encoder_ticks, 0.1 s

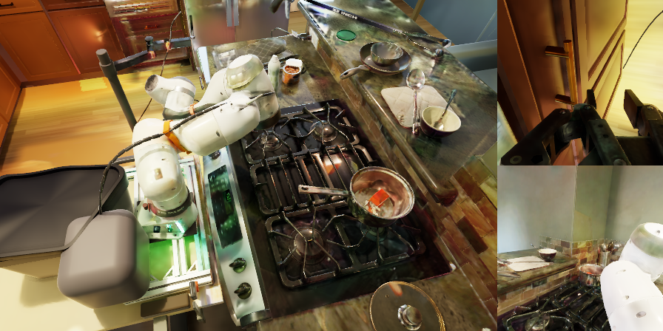R joints 8 71 69 -138 -121 107 63, 102 507 115, 37 30 -88, -93 5 -37, 34. Camera 144 -530 1105, 12 58 -80, 98 -20 0
2136,2851,2832,480,670,3266,2762,34

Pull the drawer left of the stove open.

2236,2847,2820,549,700,3190,2738,33
